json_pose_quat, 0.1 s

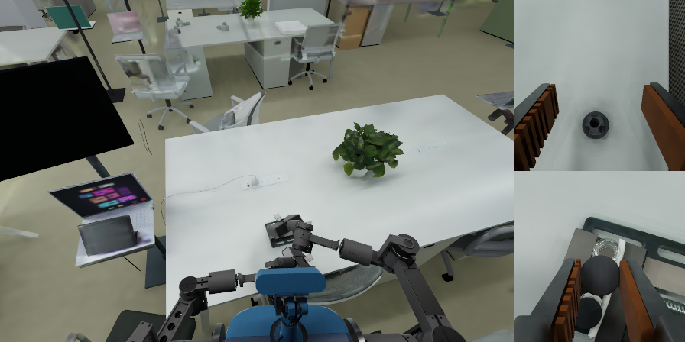R 527 -29 98, 48 30 -83, 52 -85 0, 18. L 357 -174 50, 27 -64 -72, -92 -38 0, 43. Camera -41 78 1137, 67 -2 -75, -3 -100 0
{"right": {"position": [0.527, -0.029, 0.098], "rotation": [0.081, -0.920, -0.259, -0.284], "gripper": 0.018}, "left": {"position": [0.357, -0.174, 0.050], "rotation": [0.208, 0.771, -0.515, 0.313], "gripper": 0.043}}

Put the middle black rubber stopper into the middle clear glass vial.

{"right": {"position": [0.527, -0.029, 0.094], "gripper": 0.011}, "left": {"position": [0.357, -0.172, 0.046], "rotation": [0.210, 0.771, -0.514, 0.314], "gripper": 0.030}}
